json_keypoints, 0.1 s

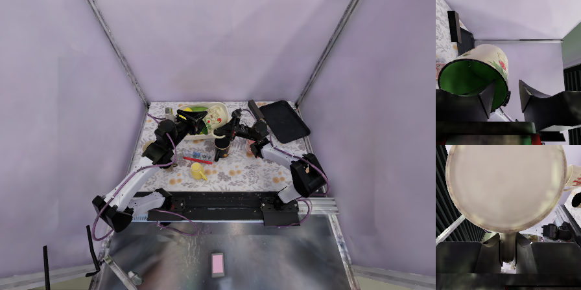R 257 27 347, 18 96 20, 8 19 -98, 13. L 291 81 408, 86 -52 -5, 3 -5 100, 45. Camera -181 11 972, 51 1 -86, 1 -100 -1
{"right": {"points": [234.8, -88.5, 323.5, 255.6, 24.0, 363.5, 258.2, 30.1, 331.2]}, "left": {"points": [188.8, 142.8, 413.2, 292.3, 79.3, 440.0, 290.6, 82.6, 375.0]}}

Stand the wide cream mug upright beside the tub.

{"right": {"points": [234.8, -88.5, 323.4, 256.1, 25.2, 356.9, 257.7, 28.9, 337.3]}, "left": {"points": [190.3, 140.3, 414.1, 293.5, 76.6, 439.7, 292.2, 79.6, 377.9]}}
